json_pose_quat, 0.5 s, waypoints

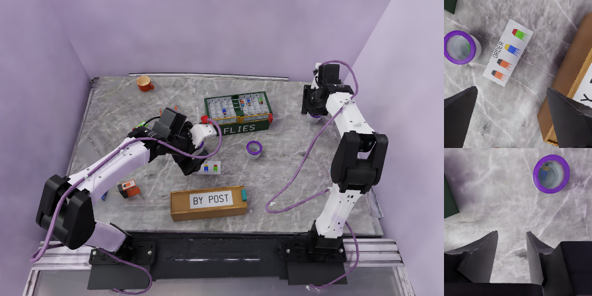R 476 -337 143, 56 -5 -82, -10 -99 -1, 38. L 278 89 151, 29 -55 -78, -89 -45 -2, 87. Camera -164 16 965, 51 -3 -86, -1 -100 2
{"right": {"position": [0.476, -0.337, 0.143], "rotation": [0.012, 0.954, -0.049, 0.296], "gripper": 0.038}, "left": {"position": [0.278, 0.089, 0.151], "rotation": [0.167, 0.803, -0.496, 0.285], "gripper": 0.087}}

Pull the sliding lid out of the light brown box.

{"right": {"position": [0.390, -0.270, 0.163], "rotation": [0.013, 0.975, -0.028, 0.222], "gripper": 0.037}, "left": {"position": [0.167, 0.094, 0.131], "rotation": [0.199, 0.724, -0.620, 0.229]}}
